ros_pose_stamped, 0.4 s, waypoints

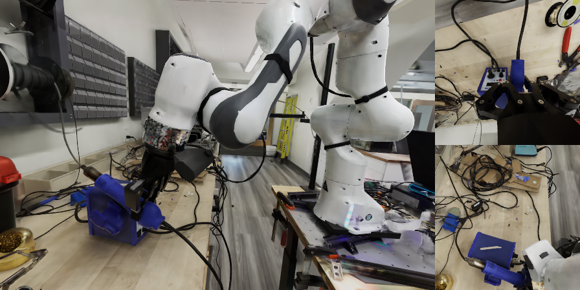R 588 207 131, 31 -5 -95, 22 98 2, 39. Camera 417 566 361, 2 -98 -19, -100 -3 5
pose: {position: {x: 0.5881, y: 0.2074, z: 0.1313}, orientation: {x: 0.109, y: 0.981, z: -0.009, w: 0.161}}
gripper: {position: 0.0391}

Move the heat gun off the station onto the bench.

pose: {position: {x: 0.5432, y: 0.1411, z: 0.1581}, orientation: {x: 0.106, y: 0.982, z: -0.015, w: 0.155}}
gripper: {position: 0.0000}
